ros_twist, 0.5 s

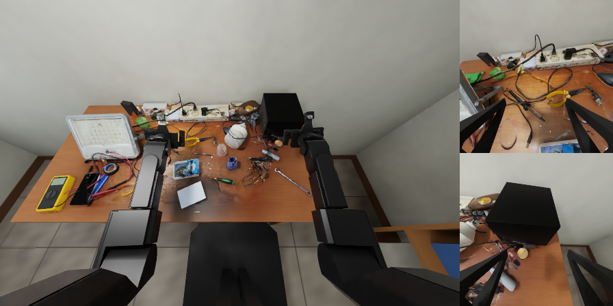R 613 -268 165, 85 -9 -53, -2 -99 13, 99. L 613 290 162, 85 13 -52, 5 -98 -17, 99. Base. Camera 219 26 668, 50 0 -87, 0 -100 0

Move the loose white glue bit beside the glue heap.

right_twist: {linear: {x: 0.000, y: 0.000, z: 0.000}, angular: {x: 0.00, y: 0.00, z: 0.00}}
right_gripper: {position: 0.099}
left_twist: {linear: {x: 0.000, y: 0.000, z: 0.000}, angular: {x: 0.00, y: 0.00, z: 0.00}}
left_gripper: {position: 0.099}
cmd_vel: {linear: {x: 0.019, y: -0.005}, angular: {z: 0.000}}
